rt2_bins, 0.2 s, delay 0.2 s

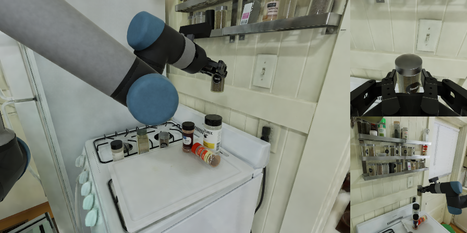R 634 -74 384, 93 -4 -37, -4 -100 2, 41. Camera 144 -388 453, 65 67 -36, 72 -70 0

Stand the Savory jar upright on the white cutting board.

0 93 140 104 131 122 141 254
